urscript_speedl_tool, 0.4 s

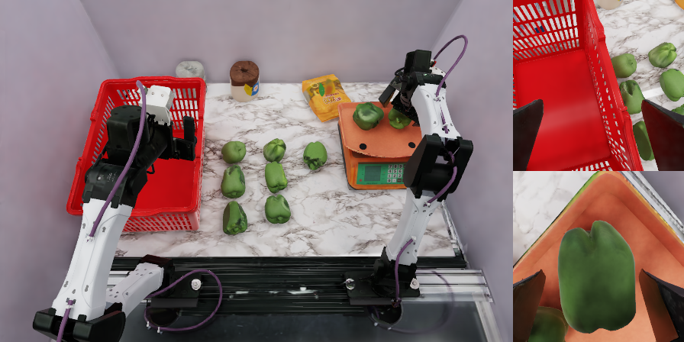R 472 806 669, 41 80 44, 72 2 -69, 103. L -201 621 449, 19 44 88, 98 0 -22, 104. Camera 959, 0 87 49, 100 0 0

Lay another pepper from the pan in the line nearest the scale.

speedl(in_tool([0.000, -0.001, -0.001, 0.00, 0.02, 0.00]), a=5) # right
rq_move(0) # right
speedl(in_tool([0.000, 0.000, 0.000, 0.00, 0.00, 0.00]), a=5) # left
rq_move(0) # left
